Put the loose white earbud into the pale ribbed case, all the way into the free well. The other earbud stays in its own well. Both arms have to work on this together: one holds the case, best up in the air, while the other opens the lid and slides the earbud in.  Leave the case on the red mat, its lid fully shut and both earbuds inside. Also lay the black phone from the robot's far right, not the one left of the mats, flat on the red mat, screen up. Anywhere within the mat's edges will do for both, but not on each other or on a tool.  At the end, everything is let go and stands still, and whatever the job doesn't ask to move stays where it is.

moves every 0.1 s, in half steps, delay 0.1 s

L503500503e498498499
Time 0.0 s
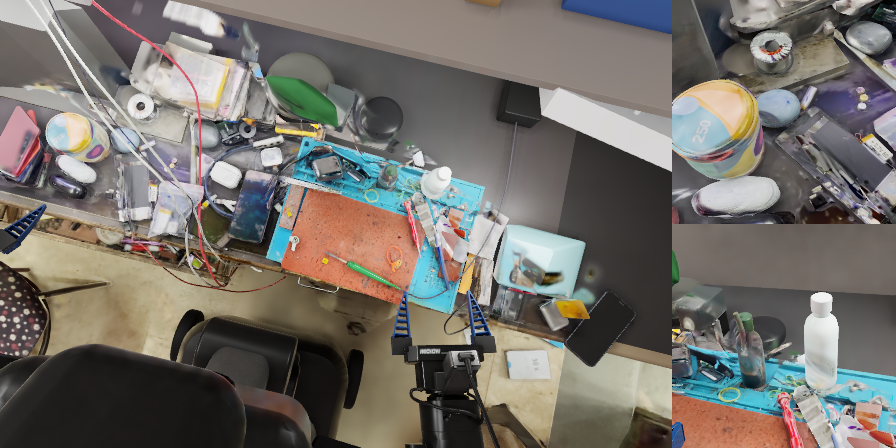C583 R541691242498527596600502501101e499654127 L365693287546559566581503441101e356668184

L514496508506504500500e495492496
L531494517510510501500e487484494
L546494521513514499500e481476493
L558494522515516498500e478470490
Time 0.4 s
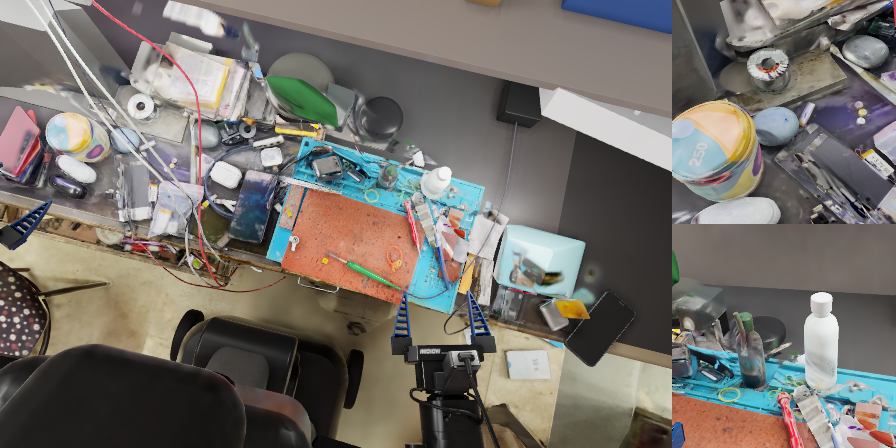C583 R541691242498527596600502501101e499654127 L369692290549555568578507438101e355666183

L564500518516514494500e477466487
L565506512515510492500e475460485
L563514503511506491500e475456485
L559520498507502491500e475456487
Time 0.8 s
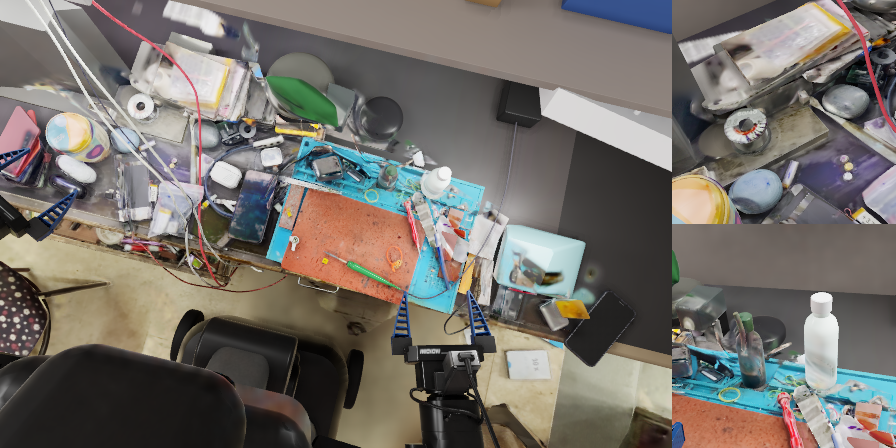C583 R541691242498527596600502501101e499654127 L381691294556544570574512433101e350659181

L548530491502498492500e476456489
L536536483500494494500e478456490
L523544477495490495500e482458491
L515546475493490496500e483462493
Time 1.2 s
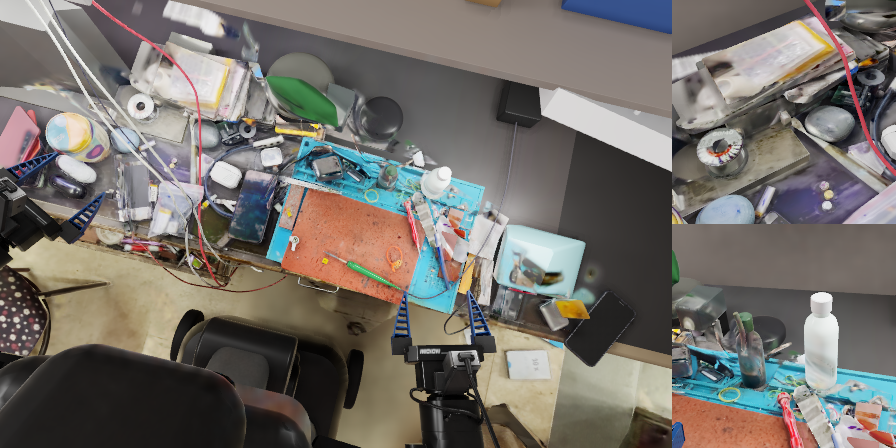C583 R541691242498527596600502501101e499654127 L390698293555539574577509437101e345650179

L507544473492490498500e487468496
L503536476494492500500e491476495
L500524484494494500500e495486496
L502508492e498494499
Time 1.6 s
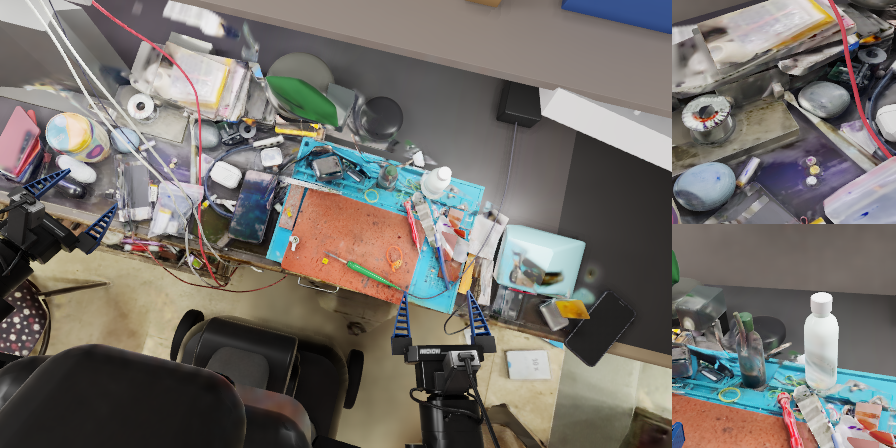C583 R541691242498527596600502501101e499654127 L390704289551541575581507441101e343645178

hold
hold
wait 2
L505498505502500499500e501506502
L519492520506498493500e501516513
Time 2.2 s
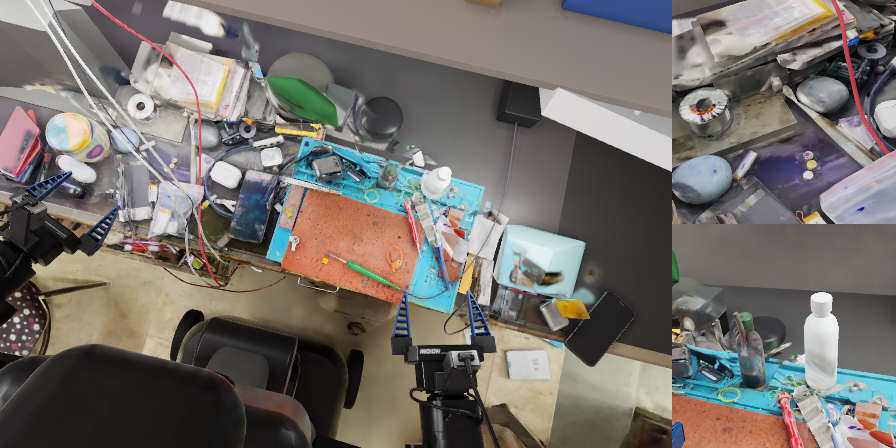C583 R541691242498527596600502501101e499654127 L391704288551542575581506442101e343645179

L539484540511494489500e499530525
L554482552515492483500e499542539
L567486558514490481500e500550552
L573502558505488483500e501554563
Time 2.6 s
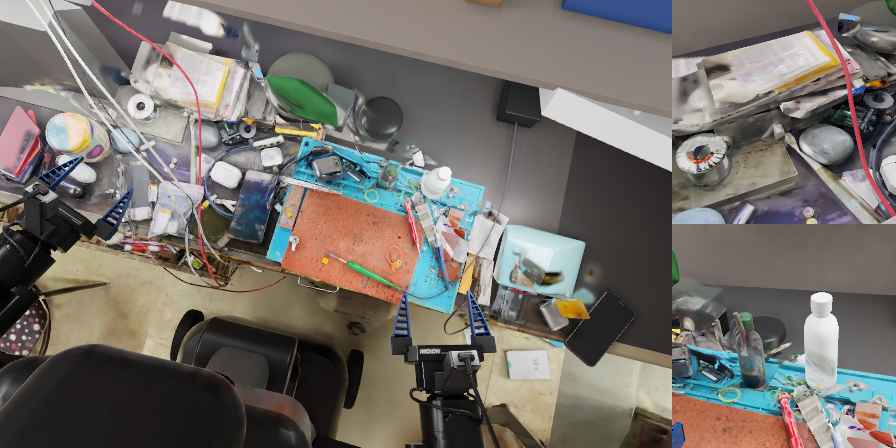C583 R541691242498527596600502501101e499654127 L399701297550531581584504446101e343651184

L584518550497490487500e503554571
L590536535491494495500e507552579
L595554516483500502500e511546580
L597568494477506508500e514540578
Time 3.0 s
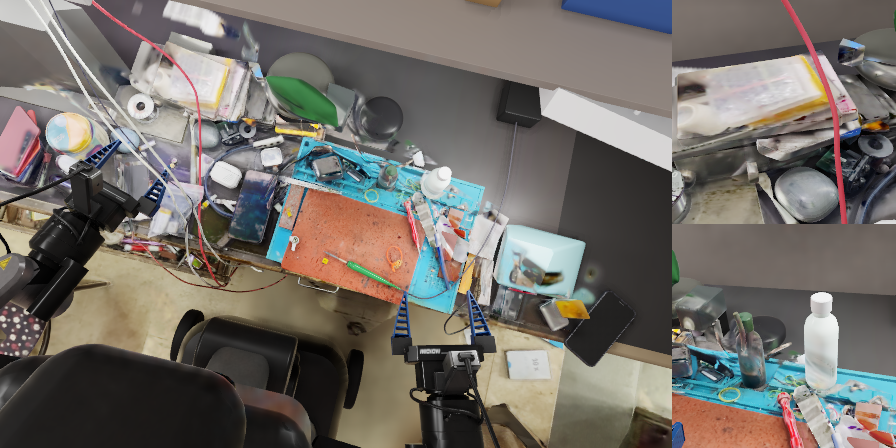C583 R541691242498527596600502501101e499654127 L414707305546531583588497453101e344661198

L592574476475512514500e515532575
L583574463476516518500e514524568
L566564458478518519500e513518560
L548548461483516516500e511510544
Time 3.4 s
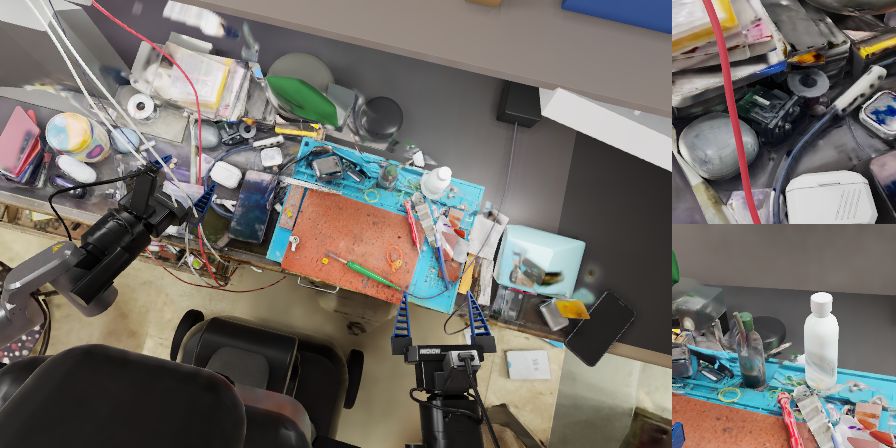C583 R541691242498527596600502501101e499654127 L433724299548552571583498445101e347667212

L525528476490510512500e507506527
L511512491496506505500e503502511
hold
hold
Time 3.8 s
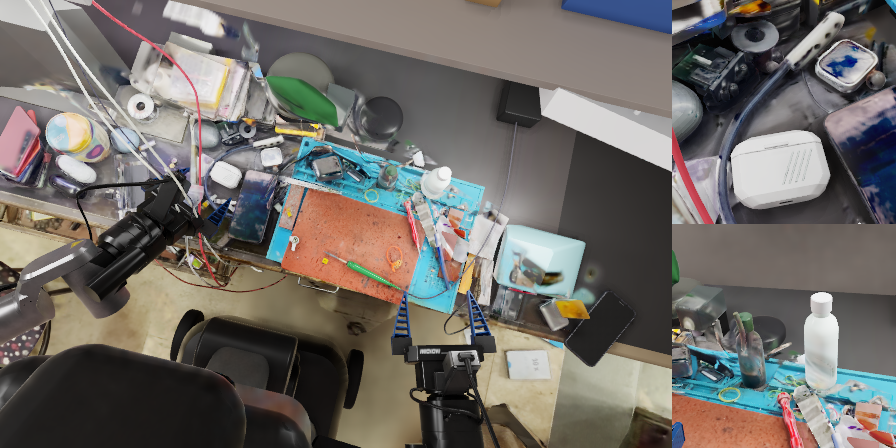C583 R541691242498527596600502501101e499654127 L436727295548558566581500441101e348669217

hold
hold
hold
R500500500500500500460 L504508509500496500469
R500500500500500500460 L506518514500494500469
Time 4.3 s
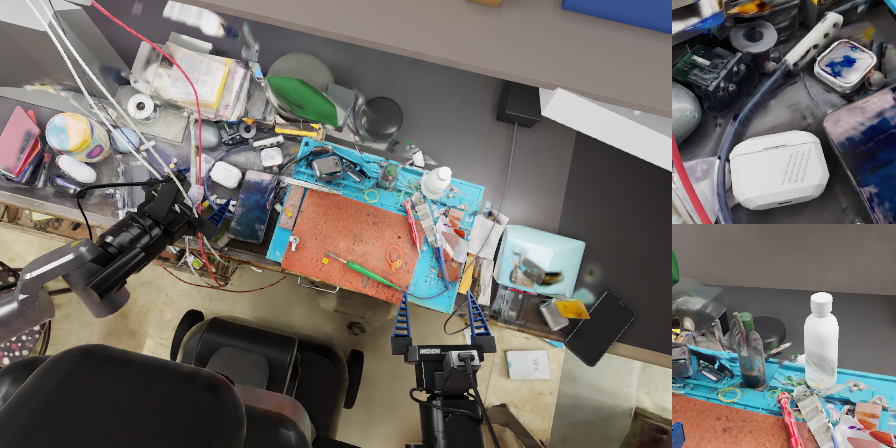C583 R541691242498527596600502501088e500654127 L436728296548558566581500442089e349670217

R500500500500500500460 L508522515500492500481
R500500500500500500460e520482489 L509524513500494500500
R500500500500500500460e524478488 L507514504
R497504497498498501460 L507512504498496499500
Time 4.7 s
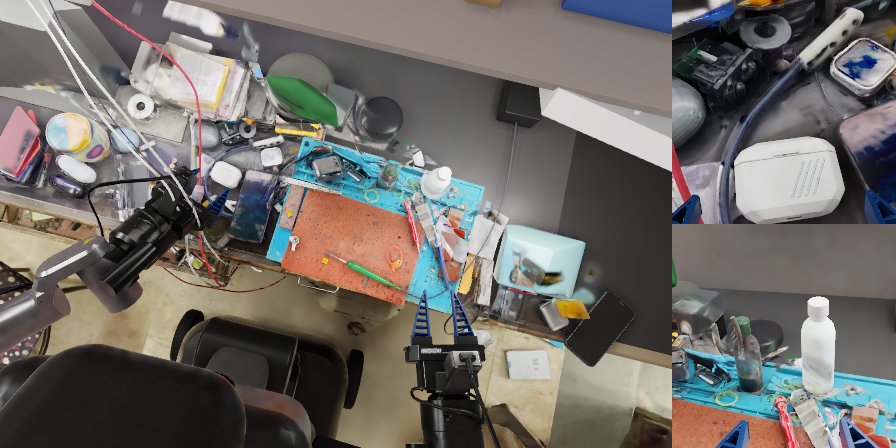C583 R541691242499527596600502501033e501653126 L437732299545558568583501445070e353673216

R500500500500500500474 L509514507
R502500501500500500492 L508516508500496500500
L506516508500496500500
L509514507499496498500
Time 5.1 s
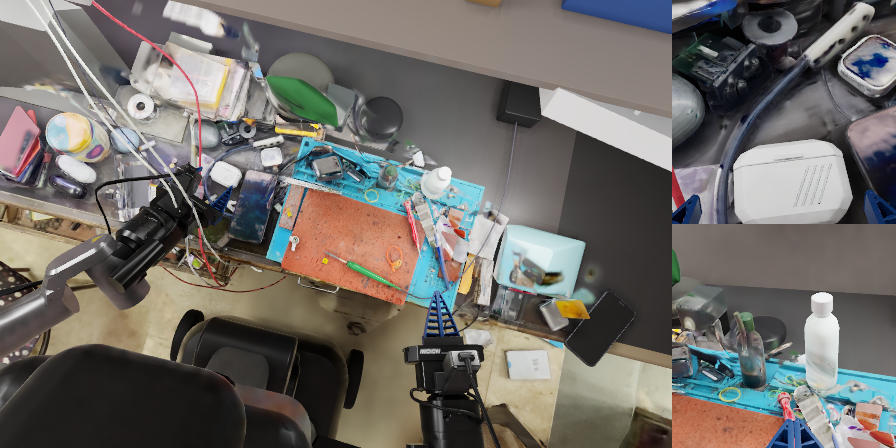C583 R541691242498527596600502502000e502652126 L438734300543558569585501447070e355675216

Re515484492 L507512506501496498500
Re517484492 L507508504
L505508504
L503508505
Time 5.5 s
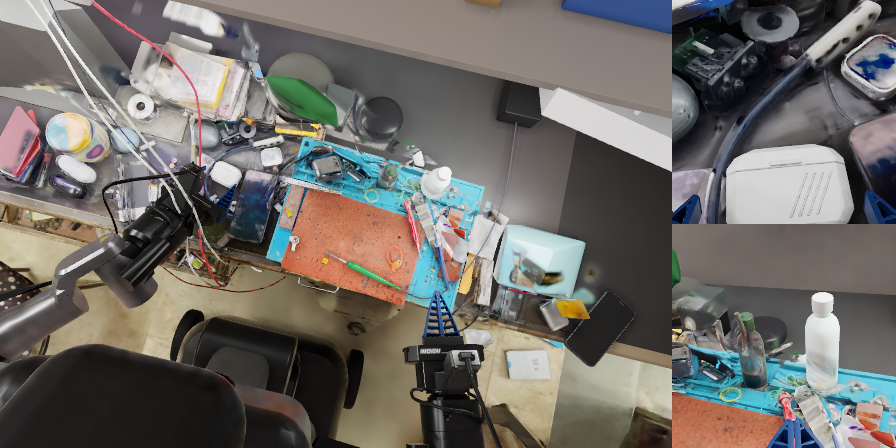C583 R541691242498527596600502502000e504650125 L439737301542558570586500448070e358677216

L505508505
L505506504
L505506504500498500500
L505506504
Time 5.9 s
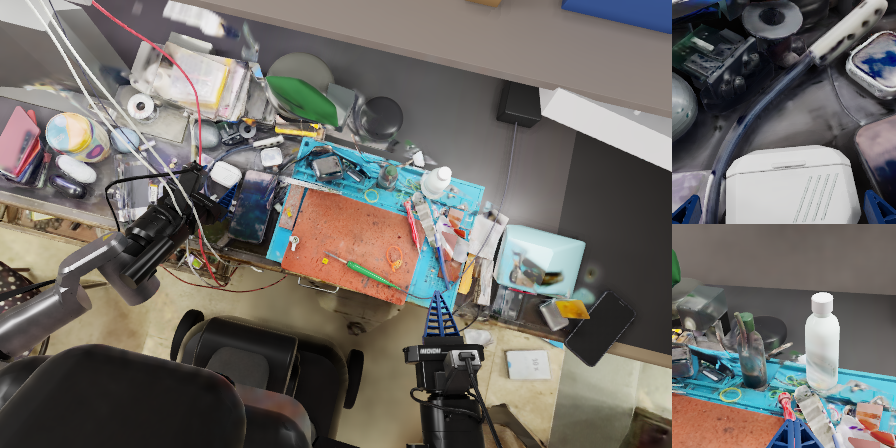C583 R541691242498527596600502502000e505650125 L439738302542557570586501449070e359678216

Re510488494 L503506503
Re510488494 L503508503
L505506504
L506506502
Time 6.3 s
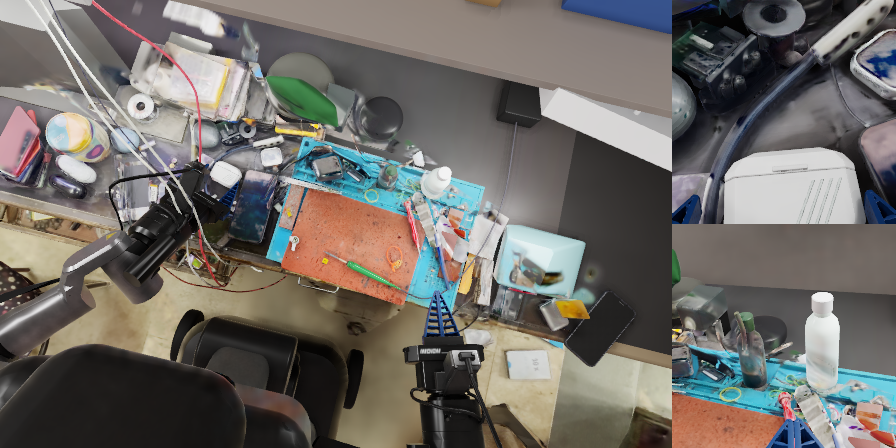C583 R541691242498527596600502502000e506649124 L440739303541558571586501449070e360679217

L506506502
L506508502
L506506502498498499500
L504504501
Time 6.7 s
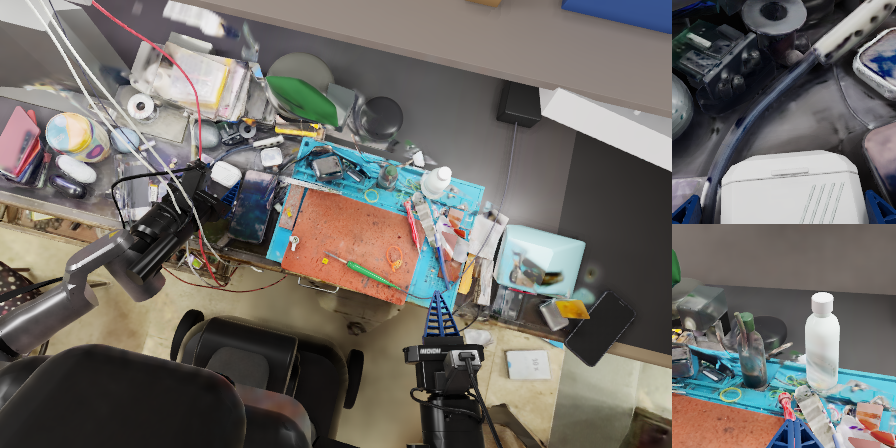C583 R541691242498527596600502502000e506649124 L440741304541558571586501450070e361679217

L504502499
L502504499
L502502499
hold
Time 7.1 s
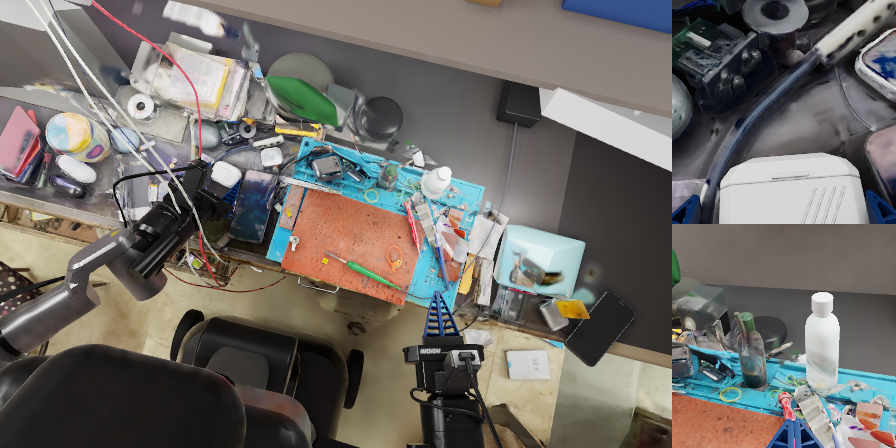C583 R541691242498527596600502502000e506649124 L440741304540558571587501450070e362680217

hold
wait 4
L500500500500500500460
L500500500500500500460
L500500500500500500460
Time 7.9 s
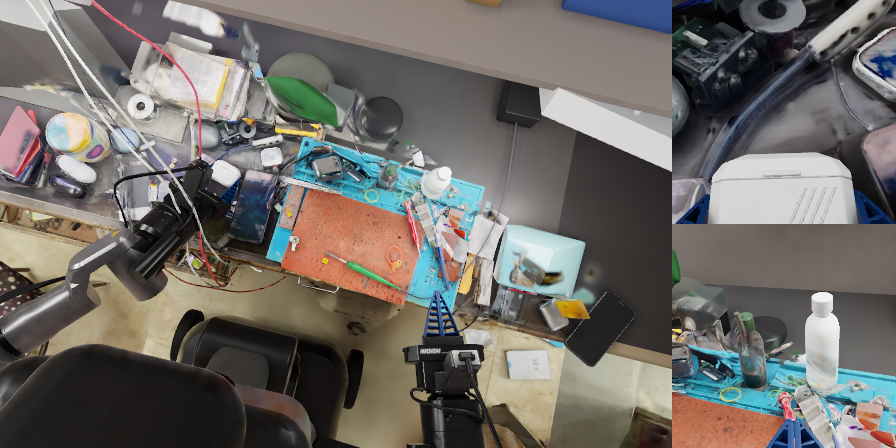C583 R541691242498527596600502502000e506649124 L441741304541558571587500450059e362680217

L500500500500500500460
L500500500500500500460
L500488500503502497490
L500476500505506495490
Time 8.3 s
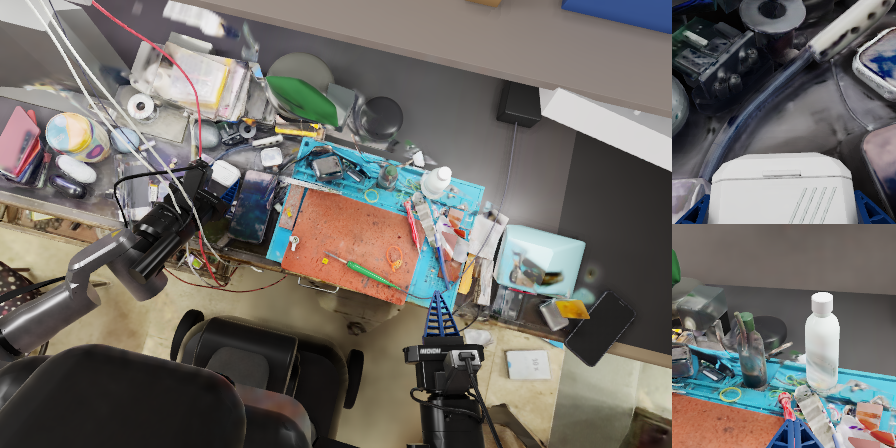C583 R541691242498527596600502502000e506649124 L441741304542557571586499450060e361679217

L498468501505506495490
L498472501505506497490
L499470502505506495490
L498470501505506495490
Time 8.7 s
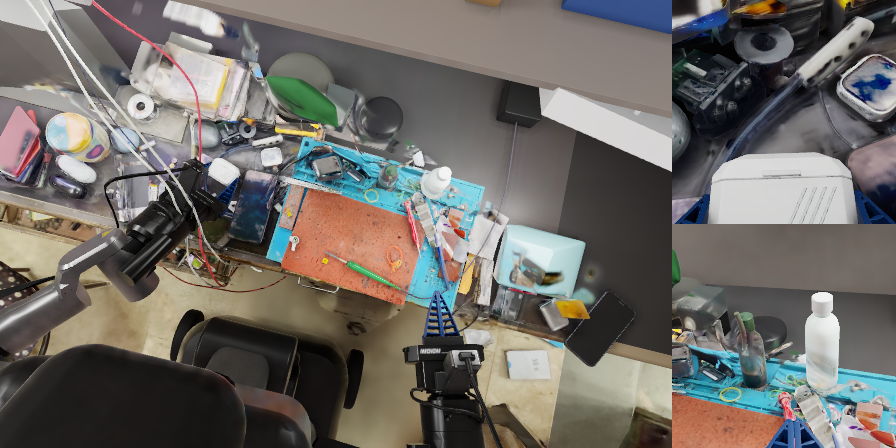C583 R541691242498527596600502502000e506649124 L441735304546554570584499446060e358677218

L498468501505506495490
L498472501505506497490
L498484501
L498494501
